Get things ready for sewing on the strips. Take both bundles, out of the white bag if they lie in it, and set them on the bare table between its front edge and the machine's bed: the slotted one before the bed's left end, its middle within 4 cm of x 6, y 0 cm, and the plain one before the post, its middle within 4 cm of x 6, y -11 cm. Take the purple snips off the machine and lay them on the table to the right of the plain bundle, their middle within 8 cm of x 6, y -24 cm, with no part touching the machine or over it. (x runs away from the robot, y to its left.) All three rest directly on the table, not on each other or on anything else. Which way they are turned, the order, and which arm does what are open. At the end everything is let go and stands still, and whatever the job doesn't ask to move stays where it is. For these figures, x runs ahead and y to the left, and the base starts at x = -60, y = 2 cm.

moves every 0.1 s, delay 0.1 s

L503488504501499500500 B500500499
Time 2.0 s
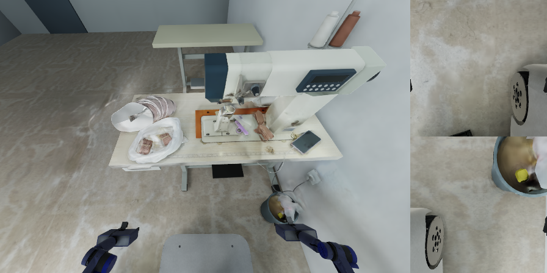C555 R609735258501595532600499500083e613629155 L394737252499595530600500501082e391628152 E500555

R500497504 L503477507501498501500
R500497504 L506464511502497501500
R501498503 L508452515503496500500
R501498503 L510446516503496500500
R500498502 L511443518504496501500
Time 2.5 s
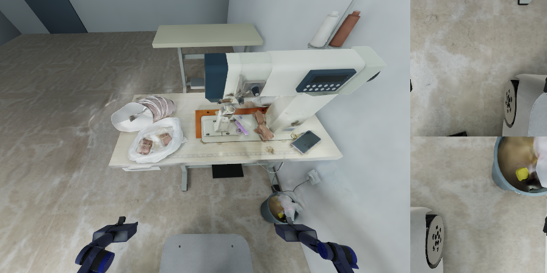C555 R609735257501595532600499500083e613629155 L398716260497594535600501508082e396627150 E500555

L511442519504495501500
L511443518503495501500
L511443518504496501500
L511443519504496500500
L512443520503495500500
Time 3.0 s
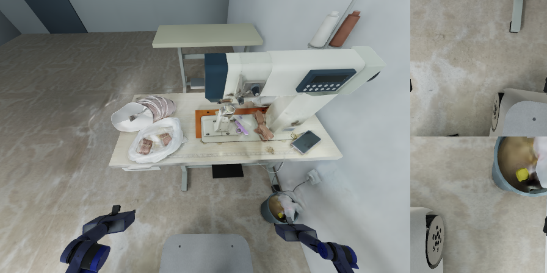C555 R609735257500595532600499500083e613629155 L404684269492591542599501516082e406628154 E500555

L513443521503495501500
L515446527503494501500
L517448532503494500500
L521452538503493500495
L522457543502492500495
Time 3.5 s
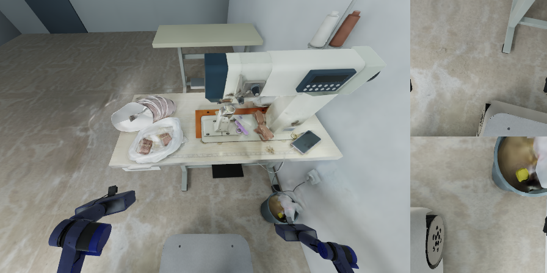C555 R609735258500595532600499500083e613629155 L413655285486588546596501529080e420633177 E500555

L524463547501493500494
L526468551501492500495
L527474553500492500493
L527478555499492500494e511487572
L527482555498492499493e505484570
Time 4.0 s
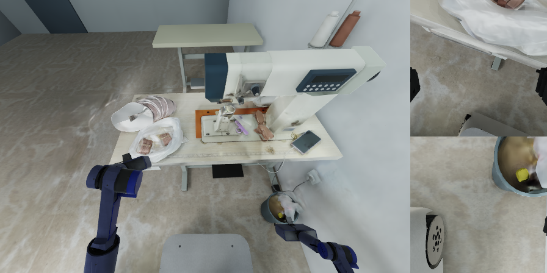C555 R609735257500595532600499500083e613629155 L429640312480588543590499543070e435630213 E500555

L526481557499492500494
L527487557499492500493
L528492557499494500495
L523501551499496500500e495477547
L519509543e489481539
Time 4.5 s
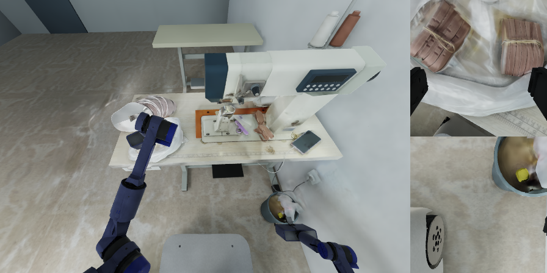C555 R609735257500595532600499500083e613629155 L442636339476589539584499554062e439620240 E500555

L510508531
L506508518
L502504508
L499501502e495499504
L498501500e495500503
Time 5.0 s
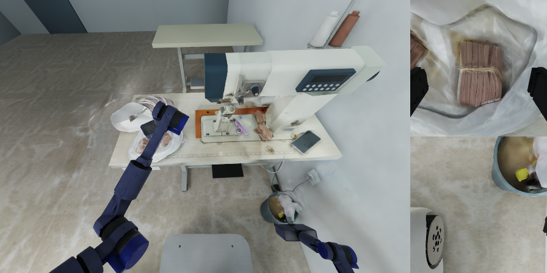C555 R609735257500595532600499500083e613629155 L447639351476589538584499555062e437614250 E500555

L497501499
L498501499
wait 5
L498510502500498500500
L497520504
L496523505
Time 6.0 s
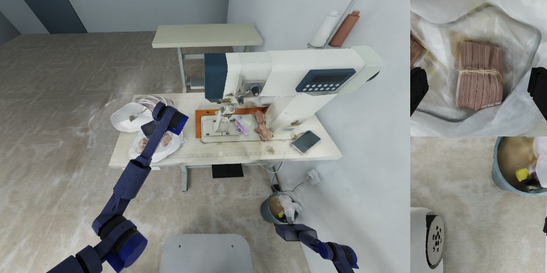C555 R609735258500595532600499500083e613629155 L446643352475589538583500556062e435615251 E500555

L495525505500499500500
L495526506e486504502
L495525506e485504503
L495520505
L497516504
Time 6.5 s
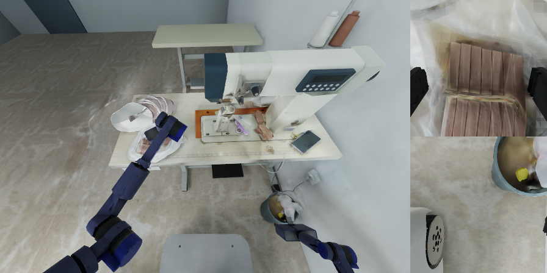C555 R609735258500595532600499500083e613629155 L443656355475589538582500557062e431617250 E500555

L499509502500500500495
L500502501500500500495
L500500500500500501491
L500500500500500500491
L500500500500500500491
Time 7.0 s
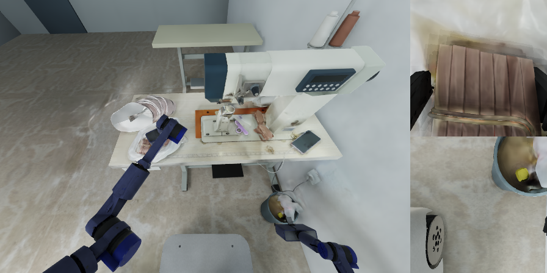C555 R609735258500595532600499500083e613629155 L443658355474589537582500557053e430617250 E500555

L500500500500500500491
L500500500500500500491
L500500500500500500491
L500500500500500500491
L500500500500500500495
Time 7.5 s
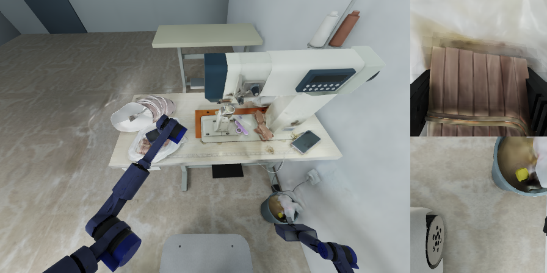C555 R609735258500595532600499500083e613629155 L443658355474589537582500557045e430617251 E500555

L496495504500500500495
L493490507500501500495
L495479506500501500506
L498471503
L505463500500503500500
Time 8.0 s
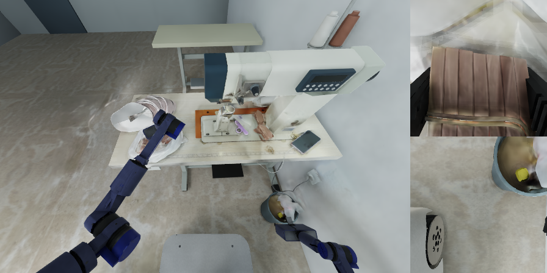C555 R609735258500595532600499500083e613629155 L441650357474589538583501556045e429615253 E500555

L512459498500505500500
L528474495501513499500
L543489492501520500500e502502495
L548498489500521500500e501503495
L548502489500522500500
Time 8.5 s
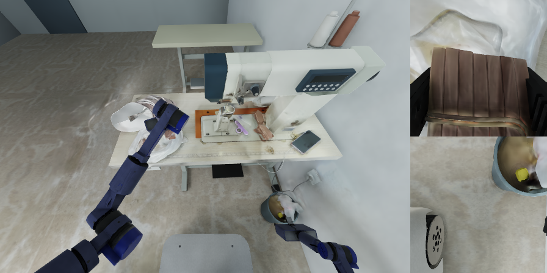C555 R609735258500595532600499500083e613629155 L457639354485589543595500532045e432613254 E500555

L548503490500523500500
L548502490499523500500
L548502489499522500500
L549502489500522499500
L548502489500522499500e500497503
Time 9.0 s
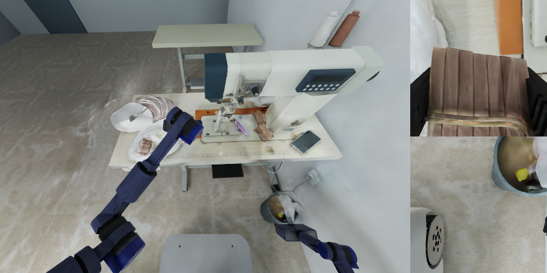C555 R609735258500595532600499500083e613629155 L481639349503589545600500493045e435613252 E500555

L548502489500522500500e499494507
L547502490500522500500
L548501490500522500500
L549504489500522500500
L551507489500522499500e507486510
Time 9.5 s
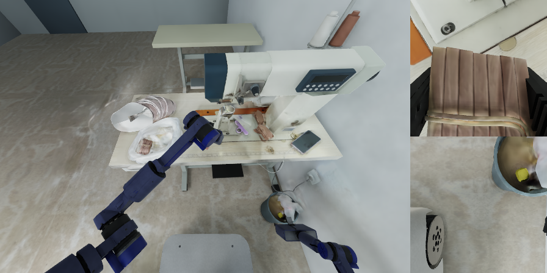C555 R609735258500595532600499500083e613629155 L510642342523589538585500447045e439609254 E500555

L543517490500516500500e505489508
L533524493500510500500
L521522496500505500500
L512516497
L505508498
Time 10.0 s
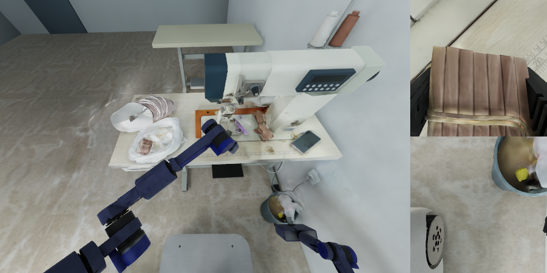C555 R609735258500595532600499500083e613629155 L526651339530589534574500433045e443605255 E500555

L501502499e495499504
Le495499504
hold
hold
hold
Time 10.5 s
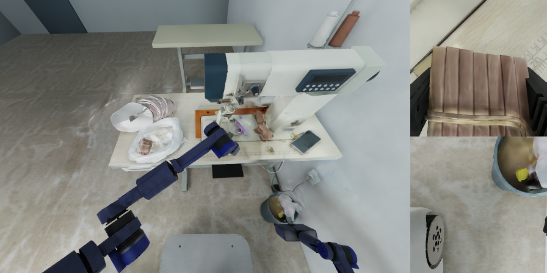C555 R609735258500595532600499500083e613629155 L527653338530589533574500433045e442605255 E500555

hold
hold
L500507500
L500515501
L500516500
L500515500
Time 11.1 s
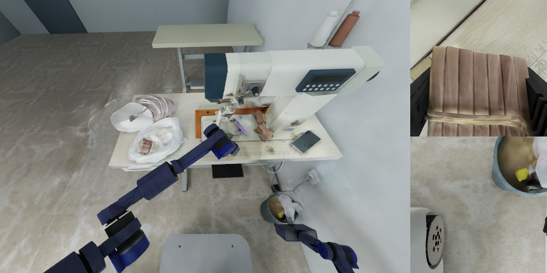C555 R609735258500595532600499500083e613629155 L527656339531589534574500433045e442605255 E500555

L500508500500500500520e492500505
L500502500500500500520e491499507
L499501501501500500510
L500500500
hold
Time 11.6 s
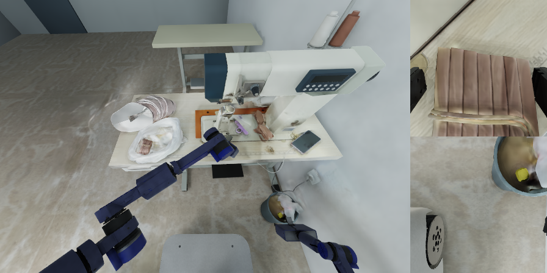C555 R609735258500595532600499500083e613629155 L527659339530589534574500433064e440606256 E500555

hold
hold
L498488498
L497476496
L489463494
L481454493
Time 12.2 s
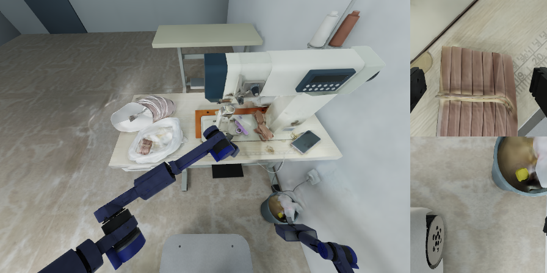C555 R609735257500595532600499500083e613629155 L525650337530589534574500433064e436607257 E500555

L462466497e469508509
L443483501e457516506
L437491502
L436494503
L435496503499496500500
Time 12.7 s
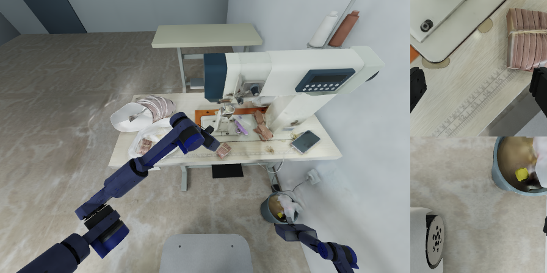C555 R609735258500595532600499500083e613629155 L497638337530589535574501433064e419613258 E500555

L436497502498493501500
L434499501498489501500
L435501500498486501500
L436503499497482502500
L436503498496479502500e484510487
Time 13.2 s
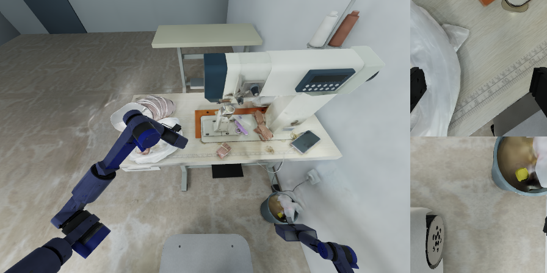C555 R609735258500595532600499500083e613629155 L463637337521591536588499452064e402619254 E500555

L436503498496479502500e486510487
L437504497496479501500
L443503498497481501500
L449503498497483502500
L465502498498488501500
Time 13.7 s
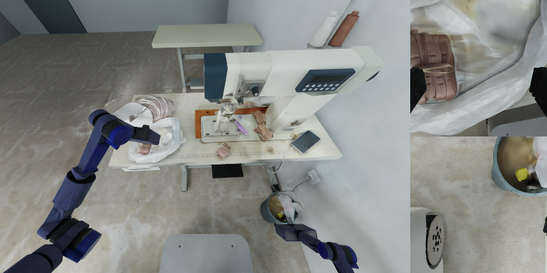C555 R609735258500595532600499500083e613629155 L431639336505594535599500488064e394622250 E500555

L478501499499492501500
L489501500499496500500
L497500500
hold
hold
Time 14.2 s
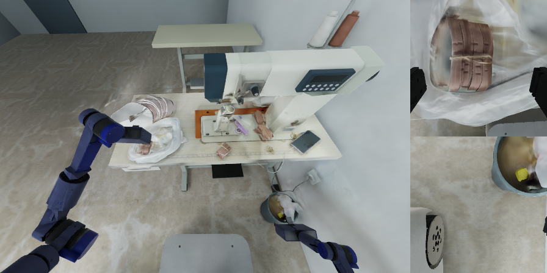C555 R609735258500595532600499500083e613629155 L425639336502594534600500495064e391623248 E500555

hold
L499510504501500501500
L497520508
L497525507
L498526507
L499526506
L500525505
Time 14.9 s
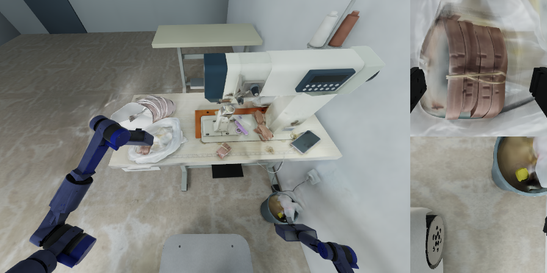C555 R609735258500595532600499500083e613629155 L424651340502594535600500495064e390625246 E500555

L500521504
L500517504
L500509502500501500495
L500502500500501500495
L500500500500500500491
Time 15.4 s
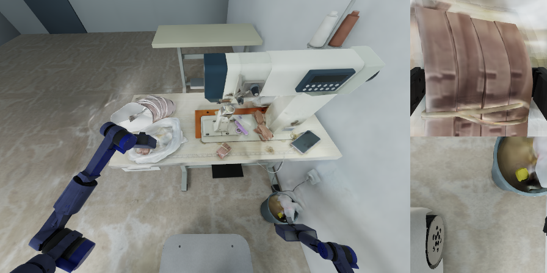C555 R609735258500595532600499500083e613629155 L423659342502594534600500495061e390626244 E500555

L500500500500500500491
L500500500500500500491
L499500500500500500491
L499500500500500500491
L500500500500500500491
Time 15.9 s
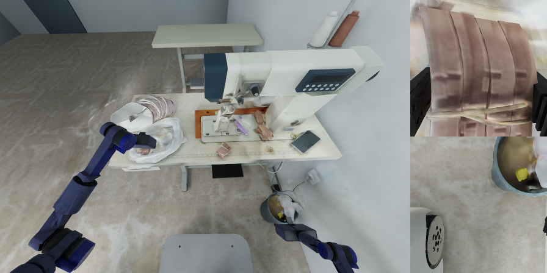C555 R609735258500595532600499500083e613629155 L423659342502594534600500495049e390626244 E500555

L500500500500500500495
L500488501500500500495
L501476502500500500495
L503464504500500500506
L504456504
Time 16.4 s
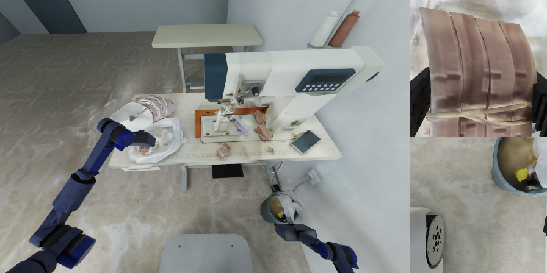C555 R609735258500595532600499500083e613629155 L424650342501594534600501494049e391624247 E500555

L523464501500506500500
L542476499500512500500
L554489497500515500500
L560499495501517500500
L562502494500517500500
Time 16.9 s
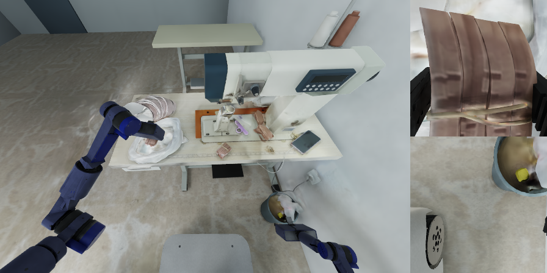C555 R609735258500595532600499500083e613629155 L446639341509594533596501473049e400618256 E500555

L562503493500517500500
L563501494500517499500
L563502493500517499500
L562504494500517500500e533491503
L561507493500517500500e534490503
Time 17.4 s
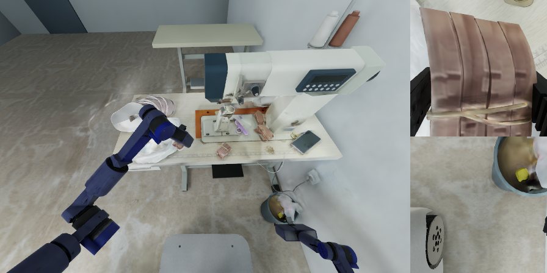C555 R609735258500595532600499500083e613629155 L476641338518594529584500446049e413615258 E500555

L550517494500511500500
L538526496500506500500
L523523497500503500500
L512517498
L506509499
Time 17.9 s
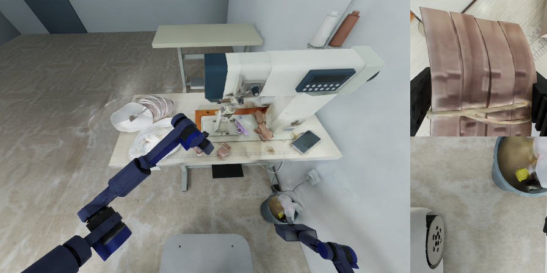C555 R609735258500595532600499500083e613629155 L498651336522594526575500434049e424612258 E500555

L501502500
hold
hold
L501507500
L501514500
L500515499500501500500
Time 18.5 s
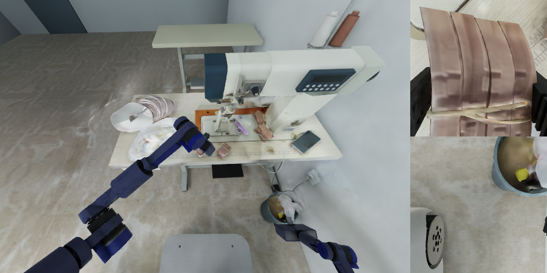C555 R609735258500595532600499500083e613629155 L498654336523594526575500434049e425613257 E500555

L500513499
L499508500500500499520
L500502500500500500520
L500501500500500500510
hold
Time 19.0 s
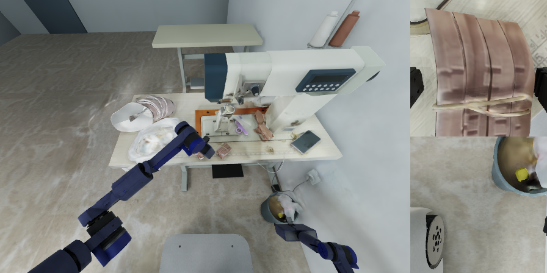C555 R609735258500595532600499500083e613629154 L498659336523594526574500433068e424614255 E500555

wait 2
R498490505502500500500 L498489498
R496479510504500500500 L496477496
R492465515505499500500 L492466489501499500500
R489455520507499500500 L487457482502498499500
R488449523509499501500 L479463470503494497500
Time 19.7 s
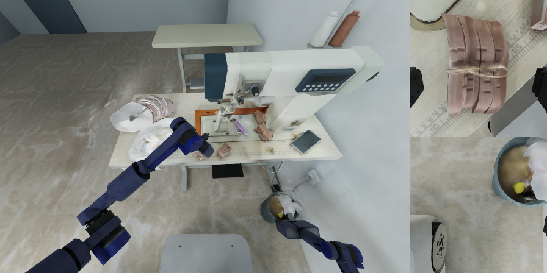C555 R606720265500592540600499502083e612628152 L496644331523593527575501433068e422616253 E500555

R488446524509499501500 L472472460505491496500
R488445524509499500500 L472481460505492496500
R487445524509499500500 L475485464505492496500
R487444524509499501500 L483489475503494497500
R487444525509499501500 L489494484502497499500
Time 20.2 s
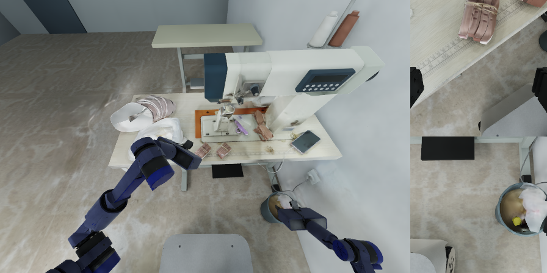C555 R599691278498584555600500504083e610628152 L482633312525589538584499446068e415625243 E500555

R486445526509500500500 L495497492
R485446526509500501500 L498500498
R479450529509500502500
R475453532509501502500
R467460535510503504500
